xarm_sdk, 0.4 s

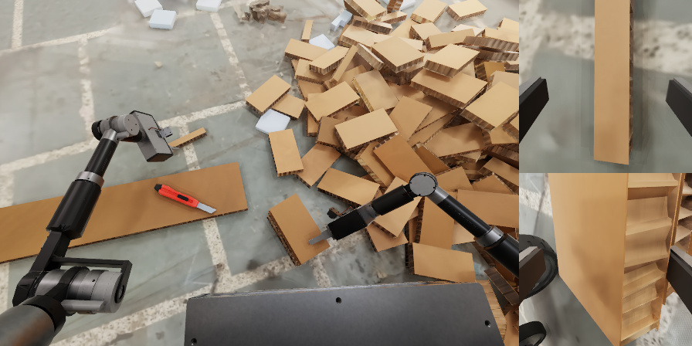R 323 -49 122, -26 67 -70, 32 -62 -71, 61. L 699 419 66, 43 -24 -87, -84 -45 -29, 62. Camera 230 137 822, 40 -4 -92, -5 -100 2
right.set_servo_cartesian([323.4, -48.7, 121.6, -134.3, -2.9, 24.0])
right.set_gripper_position(632)
left.set_servo_cartesian([699.1, 419.3, 65.9, -161.7, -23.3, -69.4])
left.set_gripper_position(641)

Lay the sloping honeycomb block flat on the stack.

right.set_servo_cartesian([330.5, -63.6, 120.2, -134.5, -2.8, 23.8])
right.set_gripper_position(628)
left.set_servo_cartesian([698.9, 419.4, 65.7, -161.7, -23.3, -69.4])
left.set_gripper_position(628)
